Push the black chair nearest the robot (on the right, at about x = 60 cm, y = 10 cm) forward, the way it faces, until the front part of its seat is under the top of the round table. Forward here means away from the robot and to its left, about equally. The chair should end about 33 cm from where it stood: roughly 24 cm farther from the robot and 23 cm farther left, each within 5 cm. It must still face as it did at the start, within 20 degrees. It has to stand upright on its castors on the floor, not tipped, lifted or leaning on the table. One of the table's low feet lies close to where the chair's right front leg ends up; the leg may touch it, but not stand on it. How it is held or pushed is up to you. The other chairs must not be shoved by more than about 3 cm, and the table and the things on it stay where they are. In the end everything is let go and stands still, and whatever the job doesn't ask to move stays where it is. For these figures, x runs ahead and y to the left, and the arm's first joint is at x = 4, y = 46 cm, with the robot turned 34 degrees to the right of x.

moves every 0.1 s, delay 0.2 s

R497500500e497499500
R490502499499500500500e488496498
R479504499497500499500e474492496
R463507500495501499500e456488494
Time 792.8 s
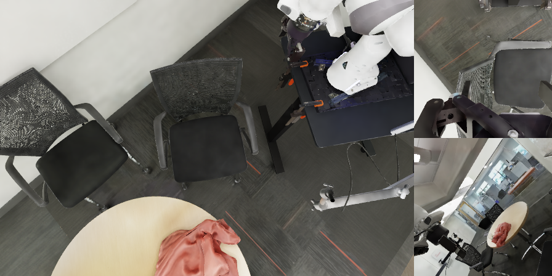C573 R568664382496598518515519403088e680559393

R447511502493501498500e436486492
R433518506492502497500e418486492
R422527511491502496500e402490493
R414538516491503496500e390497496
R410549523491503496500e383507499
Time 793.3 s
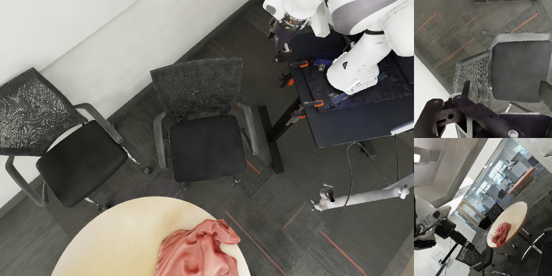C573 R554668383496599512513513402088e664557392

R409560530492504497500e380518503
R411568537493504498500e383528507
R416574542494504498500e388538510
R424577545495504499500e398546514
R433577544496504500500e409550516
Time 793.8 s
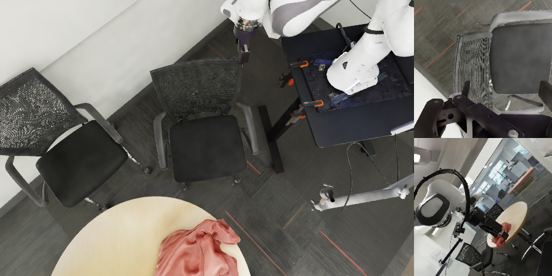C573 R527688395499600504508504400088e630561392

R443573542497503500500e423551516
R453564538498502501500e437548514
R462551531e452541512
R471534522499501501500e468530508
R479517512e481518505
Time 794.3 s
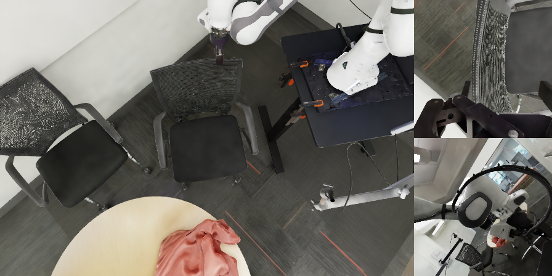C573 R511714410501600501503501400088e604575397

R484505505
R487498502
R490496501
R492497501
R494498501
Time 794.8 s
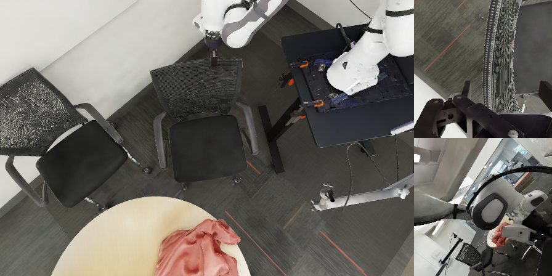C573 R507719413501600501502501400088e597580398

R497500501
R499501501
R500502501
hold
hold
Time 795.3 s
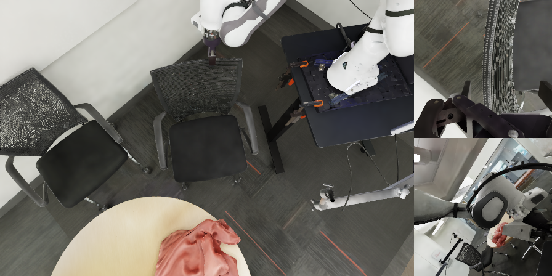C573 R505718413500600500503500400088e597581398

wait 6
R502511500
R503522500
R503535499
R500544499
R497542496
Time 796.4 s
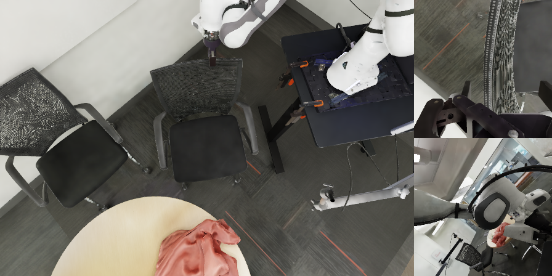C573 R507722413502600500503500400088e595583399

R495536494
R493524489
R493513485500499503500
R493505481500500503500
R494501479
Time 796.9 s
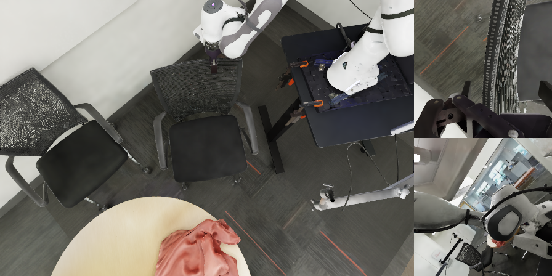C573 R508735412502600500503500400088e591589399

R495500478
R496500478500502503500
R497500475500503503500
R497500468500503503500
R498500458500503502500
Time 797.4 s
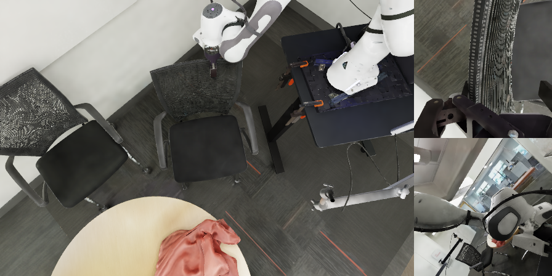C573 R507735408502600500504500400088e590589397

R499500450500503502500
R500500441500503502500
R501500436500503502500
R502500431500503502500
R503500430500503502500
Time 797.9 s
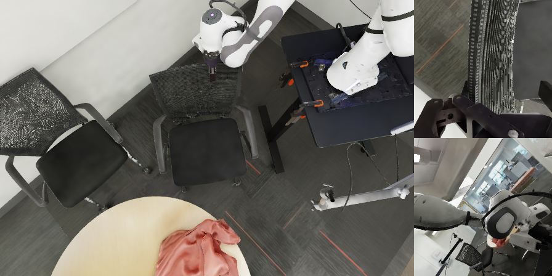C573 R506735400502600500501500400088e590589393

R504499430500503502500
R505499432500504502500
R505499434499504502500
R505499436499504502500
R505499437499505502500
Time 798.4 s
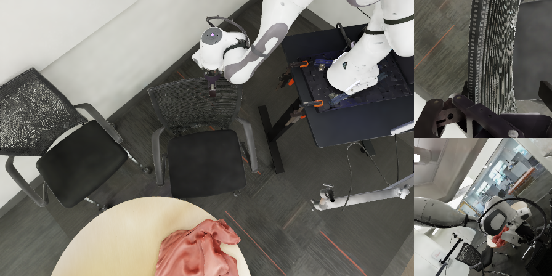C573 R507735379502600501499501400088e590589384

R504499438499505502500
R503499437500505502500
R502499436500504502500
R500499435500504502500
R499499434499504502500
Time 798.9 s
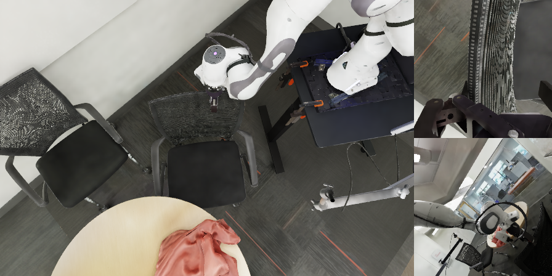C573 R509735362502600501496501400088e591590376

R499499434499504502500
R499499434499505501500
R499500435499505501500
R500500435500505501500
R500500438500504501500
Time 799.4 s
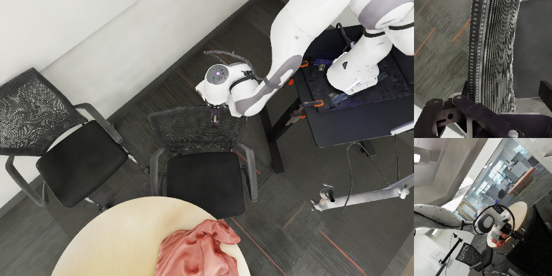C573 R509735343500600501493501400088e592591368

R500500442500504500500
R500500451500504500500
R499500459500504500500
R498498478499503501500
R498497493
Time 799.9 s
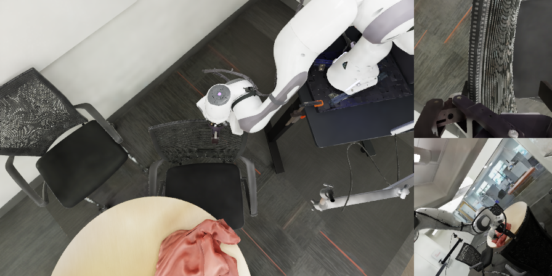C573 R510735327500600501491501400088e593594362

R499496503
R499489509
R500482513
R501482510
R505485507
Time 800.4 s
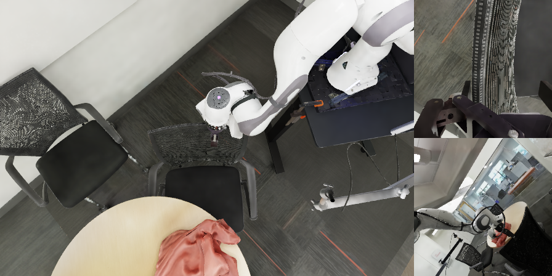C573 R508734327499600500489500401088e593594361

R509490504
R511494503
R512495503
R512495503
R510495502
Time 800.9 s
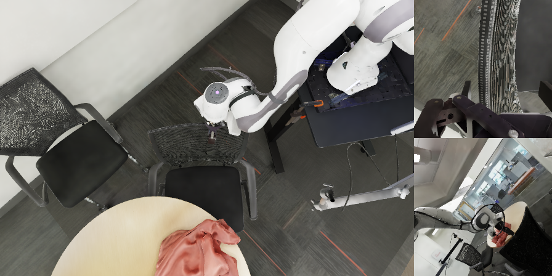C573 R506731328498600500488500401088e593593363

R507495501
R504497500
R502499499
hold
R499502498
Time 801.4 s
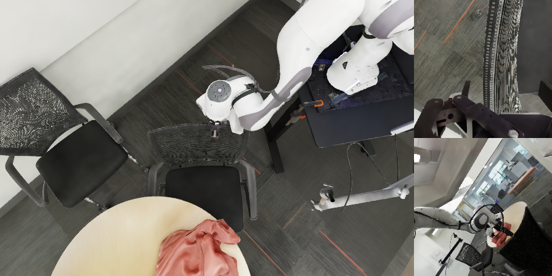C573 R509730329499600500488500401088e594591363

R499502499
R498501499
R498501500
R498501500
R498501500
R498501500
R498501500
R498485503
R498468506
R498446510
R499428515
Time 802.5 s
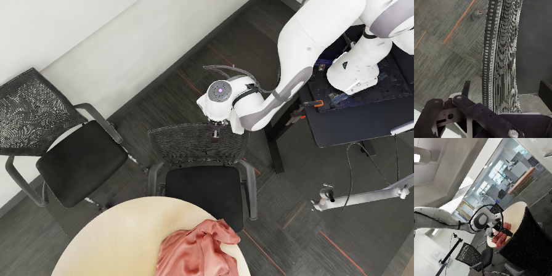C573 R509728328499600500488500401088e596588364

R501426518
R504431519
R507455516
R508477512
R507494509
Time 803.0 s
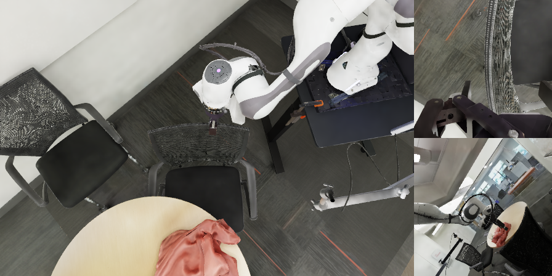C573 R507704331499600499488499401088e602580368

R506502508
R503502506
R500499504
R497496501
R497496500
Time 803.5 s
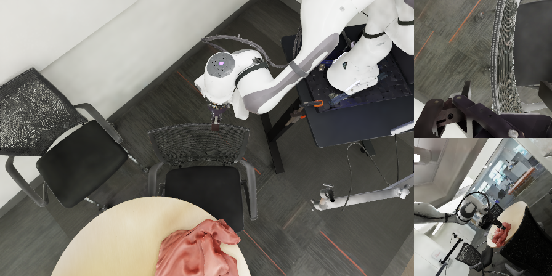C573 R509703333500600500488500401088e605577370

R498497499
R498499499
hold
hold
hold
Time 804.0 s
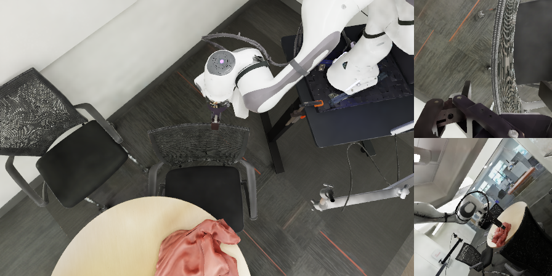C573 R509702333500600500488500401088e605577370

hold
hold
hold
hold
hold
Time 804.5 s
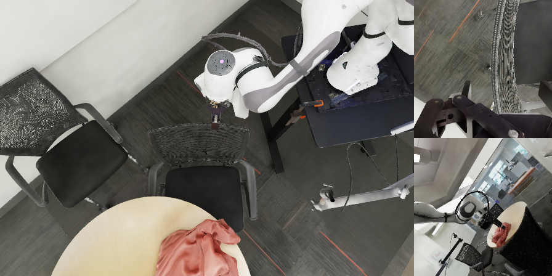C573 R509702333500600500488500401088e605576370

hold
hold
hold
hold
hold
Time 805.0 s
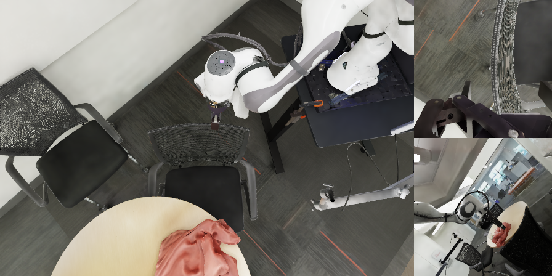C573 R509702333499600500488500401088e605576370

done
